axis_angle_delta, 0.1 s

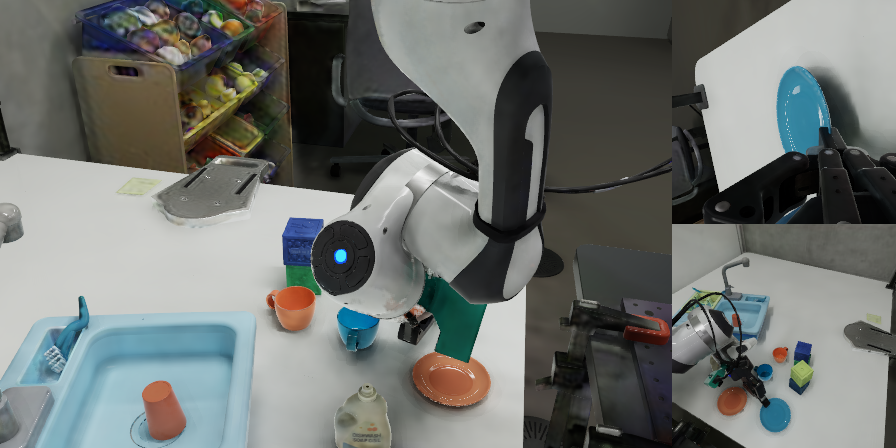R 377 -222 37, -23 -73 -64, 19 61 -77, 2. Camera 340 492 569, 22 -84 -50, -97 -25 0

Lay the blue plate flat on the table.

position: -0.1 0.1 -0.3; rotation: 0.29 0.65 0.71 0.3; gripper: 0.0
